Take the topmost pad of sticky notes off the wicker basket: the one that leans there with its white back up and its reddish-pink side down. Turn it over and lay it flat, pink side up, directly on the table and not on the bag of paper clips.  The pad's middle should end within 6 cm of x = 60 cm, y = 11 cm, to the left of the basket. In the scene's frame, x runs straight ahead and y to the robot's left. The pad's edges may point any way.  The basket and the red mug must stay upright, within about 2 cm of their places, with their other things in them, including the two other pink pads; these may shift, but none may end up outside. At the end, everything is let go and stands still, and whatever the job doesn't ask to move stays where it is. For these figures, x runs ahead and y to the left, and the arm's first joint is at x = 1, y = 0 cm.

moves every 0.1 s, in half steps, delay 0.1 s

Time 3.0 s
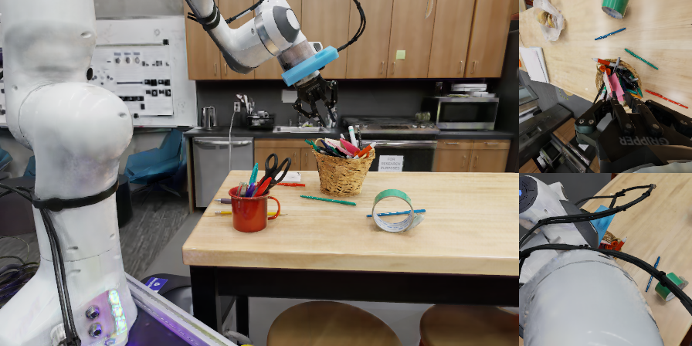C515 R552527472552585506415553492027e446434383

R581526530487456474500
R559518524491468480500
R540506517494480486500
R526494515496488490500
R520488511498494494500
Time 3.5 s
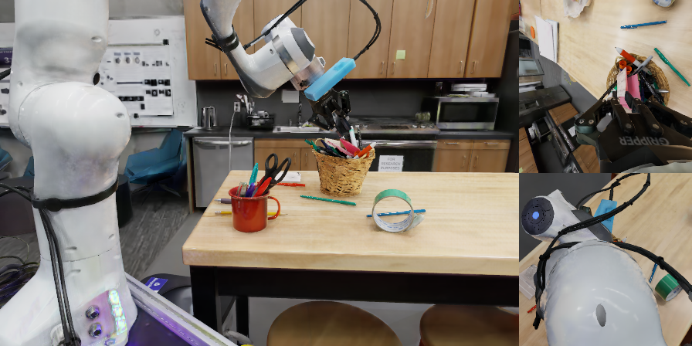C515 R561533475560579512425560473027e452436388

R516486510498496496500
R516488508
R514490508
R512492506
R510496504
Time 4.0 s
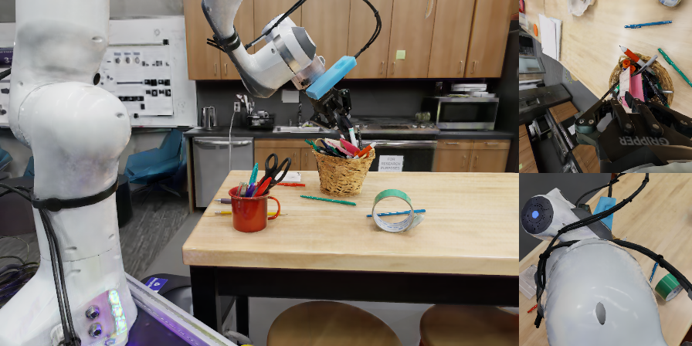C515 R562531476561579513426561472027e453437388

R506500500
R504500498
hold
hold
hold
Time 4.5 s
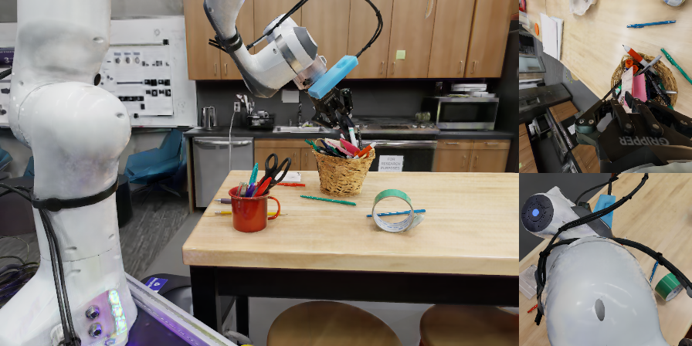C515 R563531476561578512427562471027e453437388

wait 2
R494498494
R488496490
R475498479
R463502469500498500500
R459514465
R457526463
R475532471506502502500
R491536482506502502500
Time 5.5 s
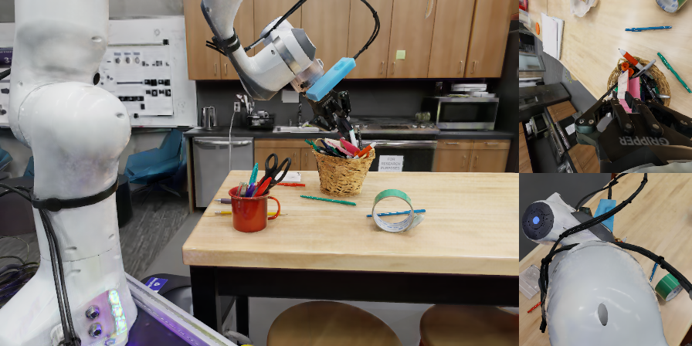C515 R561534473561578512428561468027e453436387

R502532490506502502500
R512532498506502502500
R512530504508502502500
R514528508508502500500
R514520510506502500500
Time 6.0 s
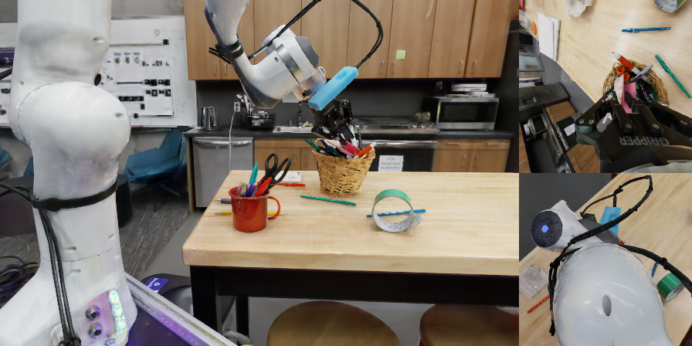C515 R563539471561578512427561469027e454437388

R514514512506502500500
R510508512506502500500
R506504510506502500500
R504500508506502500474
R504496508506502500474
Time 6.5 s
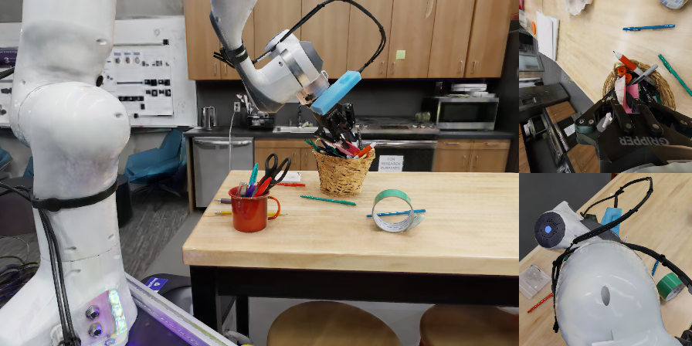C515 R564541472561578512427561469024e456438390

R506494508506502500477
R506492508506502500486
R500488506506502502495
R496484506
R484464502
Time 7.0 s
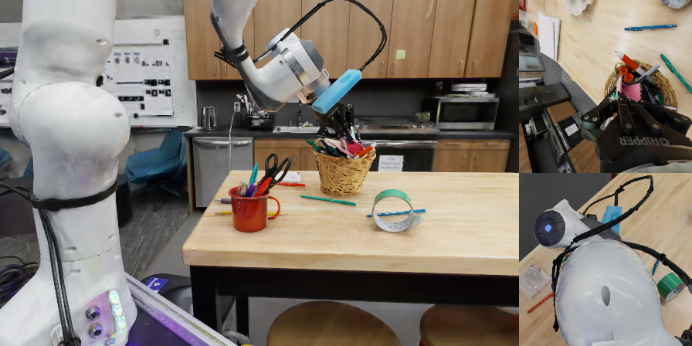C515 R565539472561578512427562470002e455438389

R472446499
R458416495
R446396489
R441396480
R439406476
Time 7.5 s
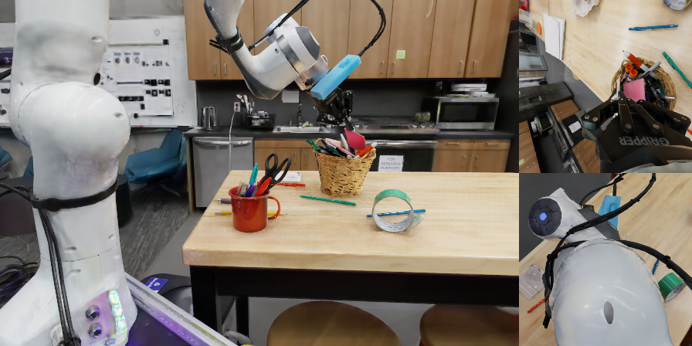C515 R563526474562577514428563471001e451436386

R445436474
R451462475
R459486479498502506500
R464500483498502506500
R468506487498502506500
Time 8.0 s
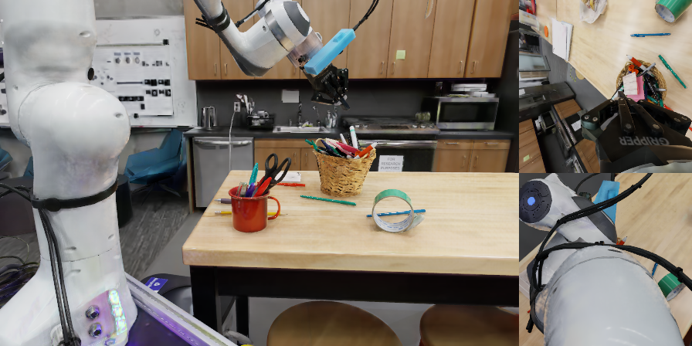C515 R560516472563577514429564471001e446433381

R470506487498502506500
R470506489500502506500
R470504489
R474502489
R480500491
